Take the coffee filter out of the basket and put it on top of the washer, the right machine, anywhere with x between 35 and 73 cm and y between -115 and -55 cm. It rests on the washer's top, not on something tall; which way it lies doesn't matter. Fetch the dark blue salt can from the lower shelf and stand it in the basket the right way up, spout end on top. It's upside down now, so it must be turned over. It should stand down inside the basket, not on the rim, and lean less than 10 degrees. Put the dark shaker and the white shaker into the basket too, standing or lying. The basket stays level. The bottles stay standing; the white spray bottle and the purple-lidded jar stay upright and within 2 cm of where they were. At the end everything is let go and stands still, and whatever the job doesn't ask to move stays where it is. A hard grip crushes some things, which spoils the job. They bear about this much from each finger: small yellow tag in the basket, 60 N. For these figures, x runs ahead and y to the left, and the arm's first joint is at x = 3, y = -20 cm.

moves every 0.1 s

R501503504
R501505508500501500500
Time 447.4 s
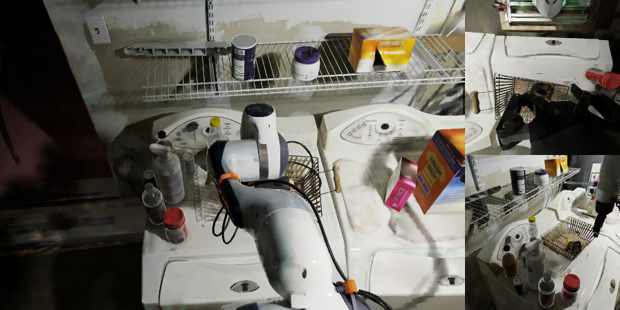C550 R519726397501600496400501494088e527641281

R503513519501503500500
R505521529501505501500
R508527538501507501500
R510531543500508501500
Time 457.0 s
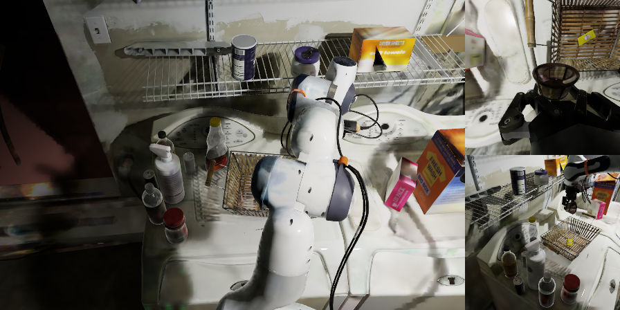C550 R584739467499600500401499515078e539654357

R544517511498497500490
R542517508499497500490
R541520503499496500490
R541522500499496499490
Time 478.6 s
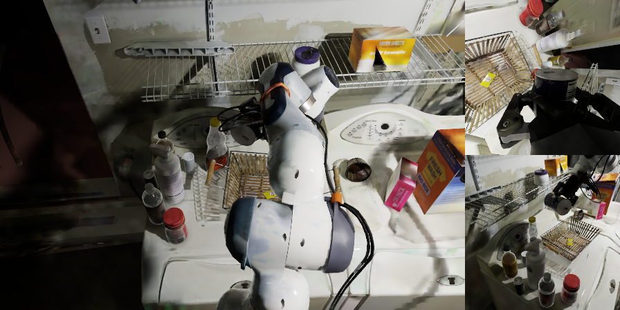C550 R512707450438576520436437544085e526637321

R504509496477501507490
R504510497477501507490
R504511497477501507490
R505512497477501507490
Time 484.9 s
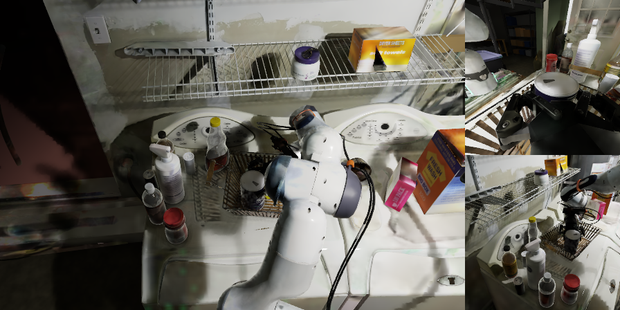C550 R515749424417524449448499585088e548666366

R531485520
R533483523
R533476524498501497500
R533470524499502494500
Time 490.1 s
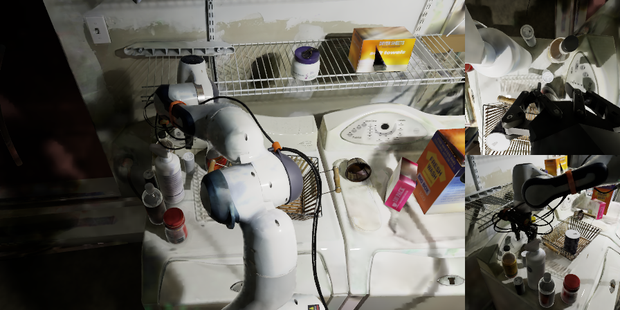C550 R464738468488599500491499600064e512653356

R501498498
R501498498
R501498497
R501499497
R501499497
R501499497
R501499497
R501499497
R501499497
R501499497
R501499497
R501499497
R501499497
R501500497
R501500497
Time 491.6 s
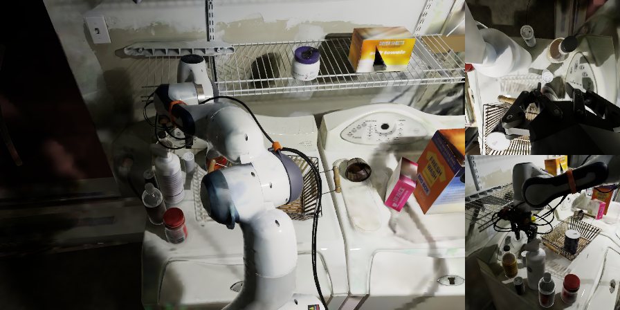C550 R464737468488599500491499600064e512653356

R501501497
R501501498
hold
hold
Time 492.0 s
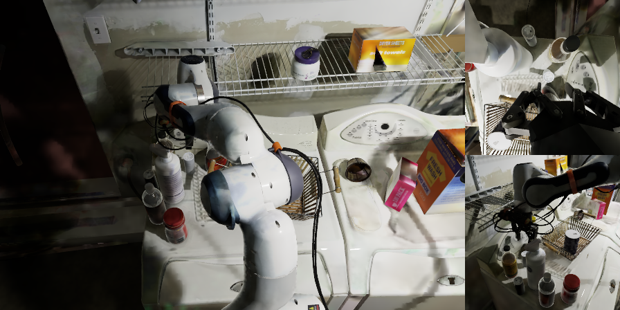C550 R464738467488599500491499600064e512653356

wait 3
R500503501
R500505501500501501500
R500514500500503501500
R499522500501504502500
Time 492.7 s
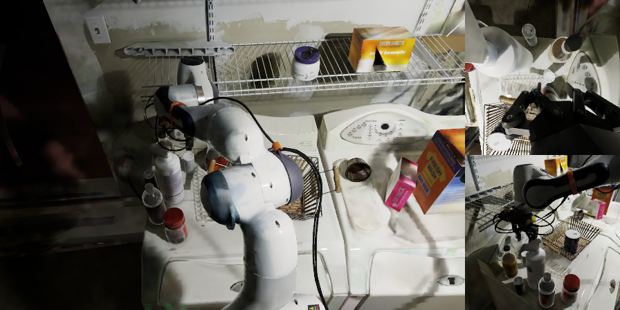C550 R464739466489599500491500600064e512653356

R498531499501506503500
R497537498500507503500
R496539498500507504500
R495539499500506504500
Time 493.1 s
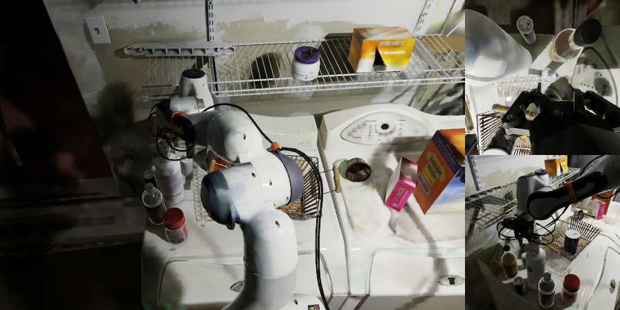C550 R465749465488599501495498600064e513653356

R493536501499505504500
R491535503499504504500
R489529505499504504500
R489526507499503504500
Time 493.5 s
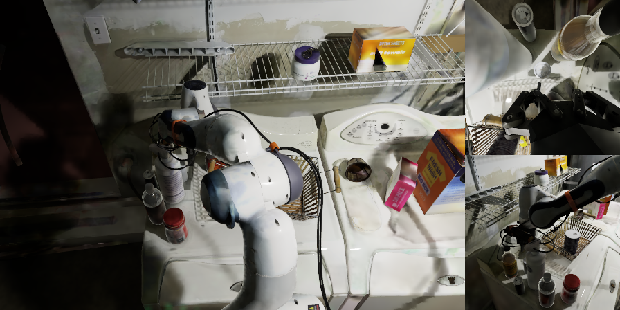C550 R465758464488599501497498600064e512653357

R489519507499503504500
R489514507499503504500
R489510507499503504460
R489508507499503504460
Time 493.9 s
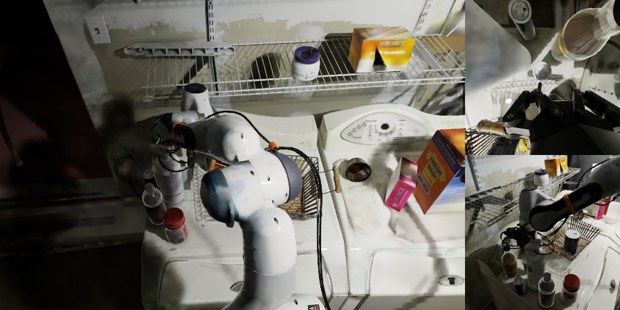C550 R465760464488599501497499600053e512654358

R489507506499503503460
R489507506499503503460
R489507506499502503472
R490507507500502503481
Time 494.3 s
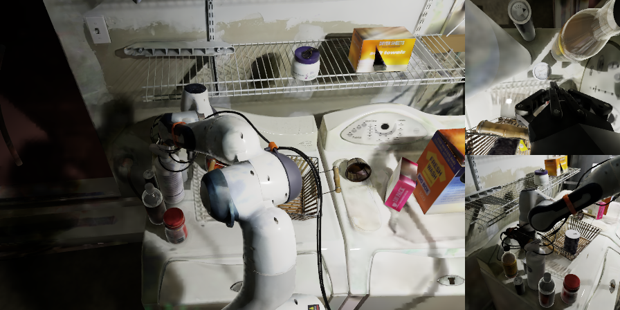C550 R464760464488599501498499600004e512654358

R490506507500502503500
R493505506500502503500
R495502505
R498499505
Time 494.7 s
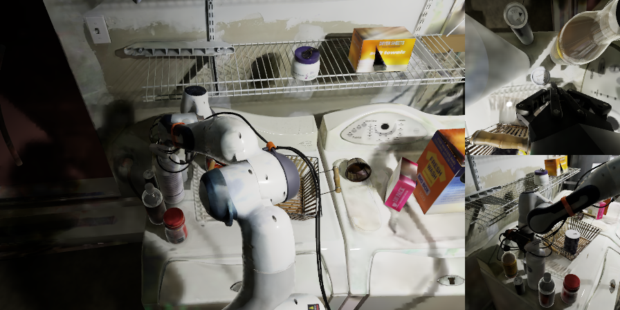C550 R462763465485599501500499600000e511656359

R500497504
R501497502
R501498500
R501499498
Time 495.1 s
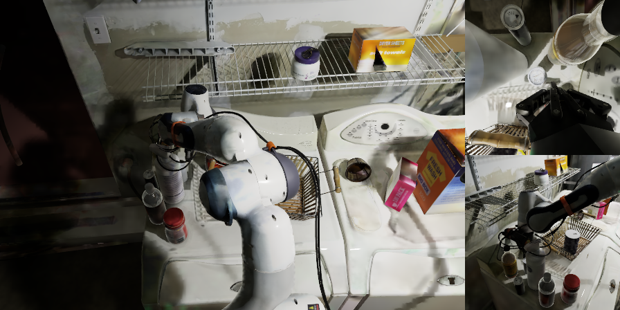C550 R462762466485599502500498600000e511656360

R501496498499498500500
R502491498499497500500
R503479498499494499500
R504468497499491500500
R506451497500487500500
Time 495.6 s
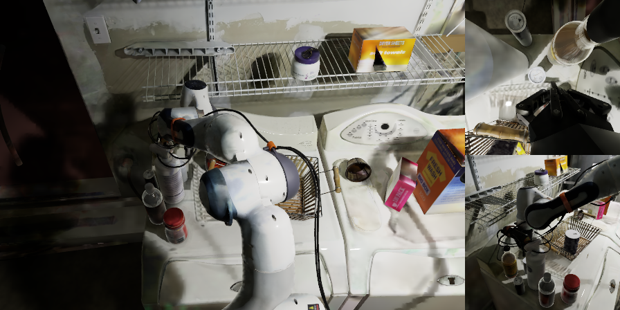C550 R462759467485599501498499600000e511656360

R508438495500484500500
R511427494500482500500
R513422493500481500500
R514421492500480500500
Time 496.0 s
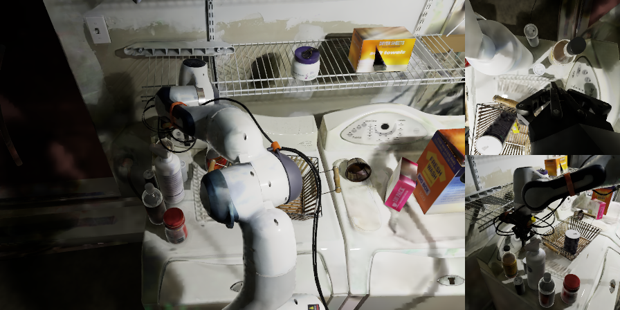C550 R463738467486599498481499598000e512653357

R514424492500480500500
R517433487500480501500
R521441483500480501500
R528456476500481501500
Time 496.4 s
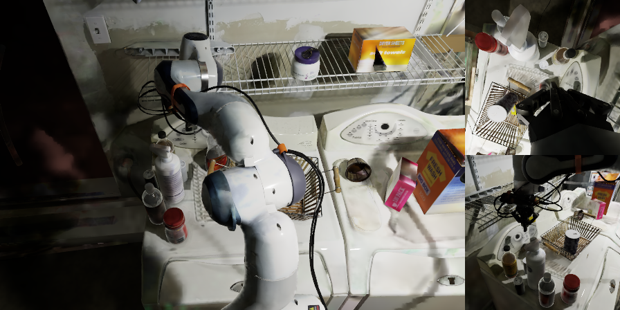C550 R467718465486599496463499593000e514651354

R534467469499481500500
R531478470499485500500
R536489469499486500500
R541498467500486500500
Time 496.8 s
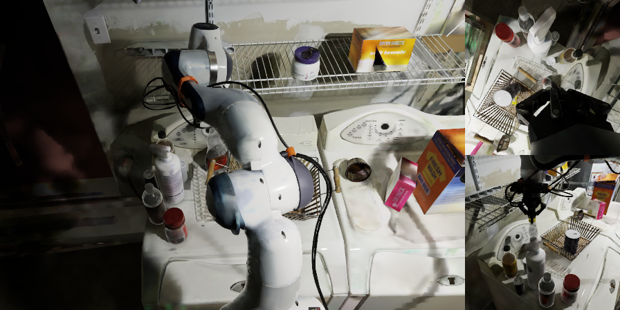C550 R475711460487599494450499587000e516648349

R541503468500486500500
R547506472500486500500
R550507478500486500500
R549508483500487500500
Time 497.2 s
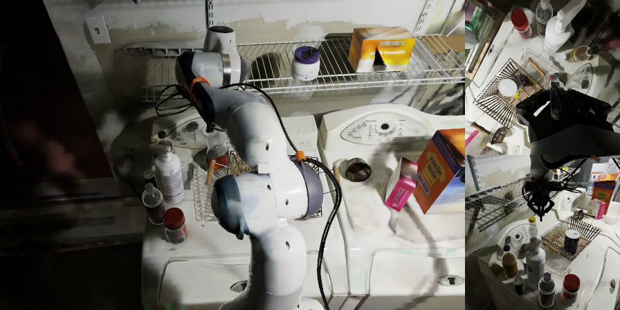C550 R485712456487599491440499580000e519645345

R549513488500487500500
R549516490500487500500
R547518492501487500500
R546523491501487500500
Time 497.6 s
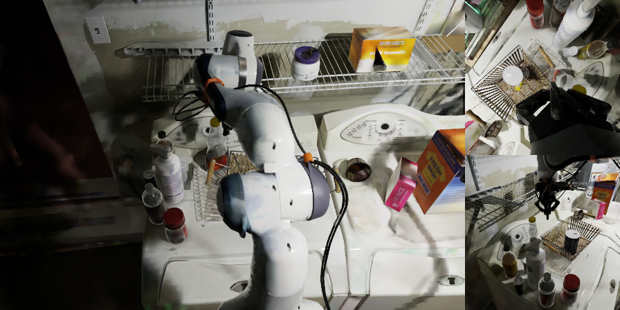C550 R500717456488599489430499572000e522645345

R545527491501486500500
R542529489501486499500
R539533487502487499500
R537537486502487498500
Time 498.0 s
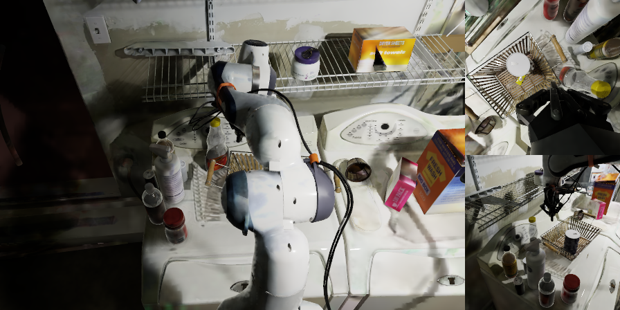C550 R510725456488599488422498563000e524645345

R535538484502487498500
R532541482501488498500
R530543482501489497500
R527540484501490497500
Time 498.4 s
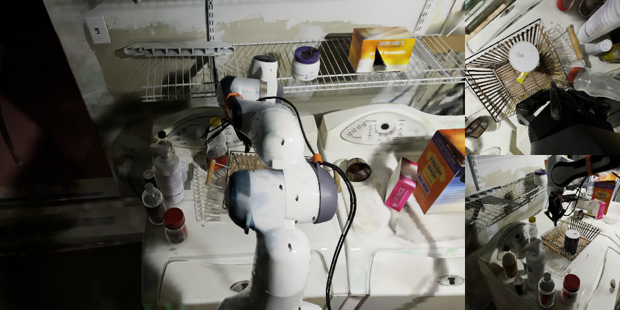C550 R517737453488598487417497556000e525645345

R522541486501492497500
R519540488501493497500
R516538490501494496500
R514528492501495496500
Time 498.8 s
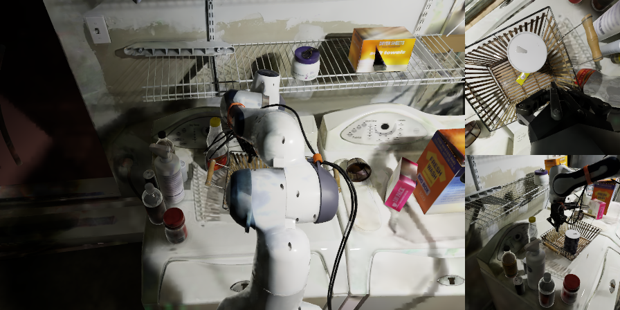C550 R519747452488598487415497553000e526646346

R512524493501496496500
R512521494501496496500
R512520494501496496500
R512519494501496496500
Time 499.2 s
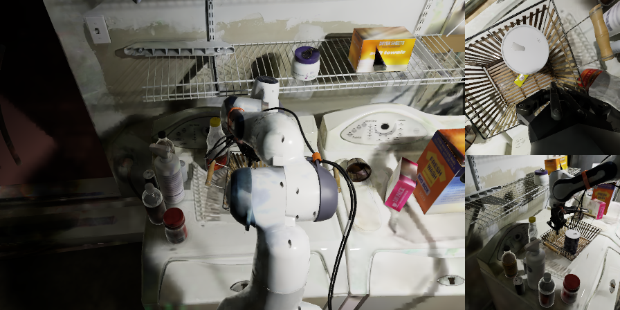C550 R519752452488598487415497553000e526646347

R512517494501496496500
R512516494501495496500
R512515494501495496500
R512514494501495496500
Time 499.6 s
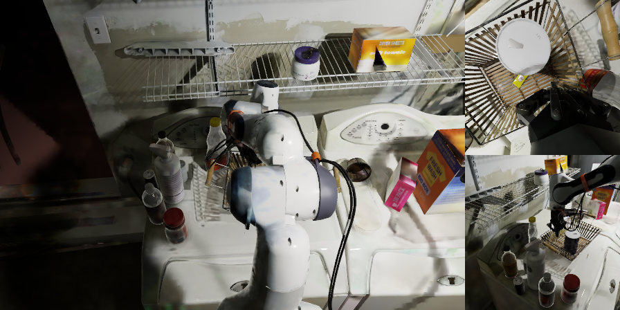C550 R520756451488598487415497553000e526647348

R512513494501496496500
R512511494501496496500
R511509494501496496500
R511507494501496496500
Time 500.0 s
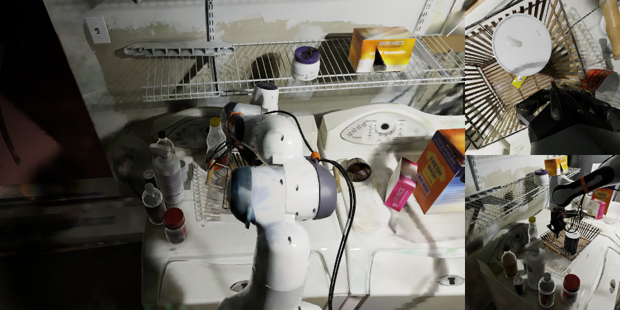C550 R520758452488598487415497553000e526647349

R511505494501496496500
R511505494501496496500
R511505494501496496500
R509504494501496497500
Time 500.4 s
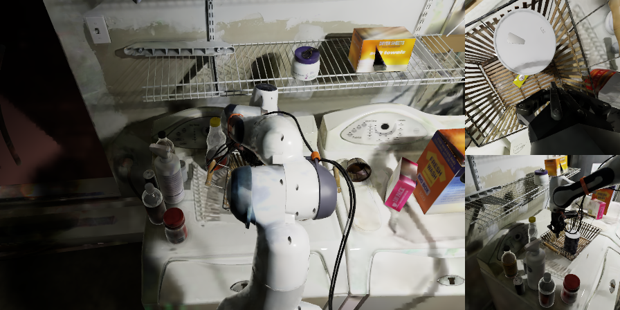C550 R521759451491599487414499551000e526647349

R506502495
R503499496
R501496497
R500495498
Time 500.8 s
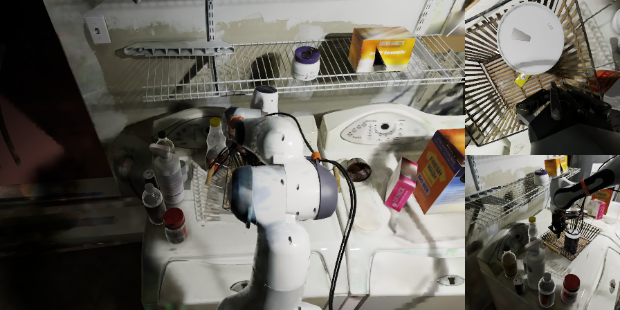C550 R523760451492599487413499549000e527647349

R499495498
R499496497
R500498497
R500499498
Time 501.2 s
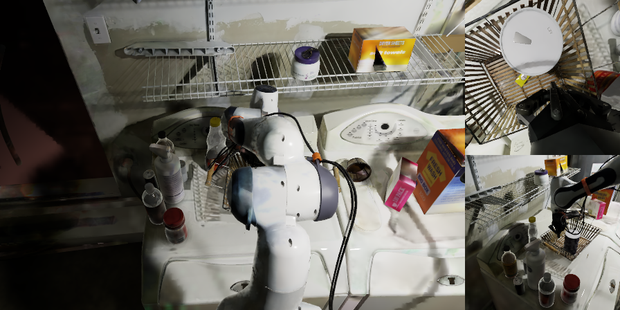C550 R522759450492599488413499549000e527647347

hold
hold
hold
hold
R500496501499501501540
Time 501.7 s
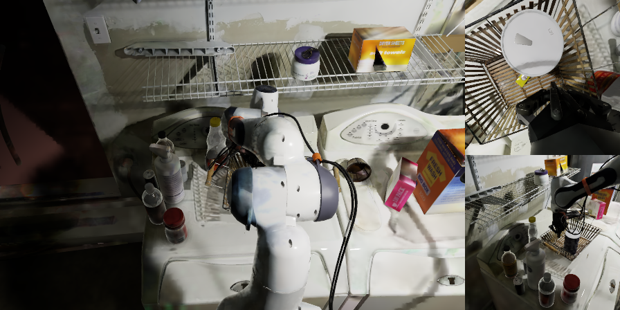C550 R522759450492599488413499549001e527646347

R500492501499501501540
R500479501499501501540
R499466501499500501540
R497448501499500501527
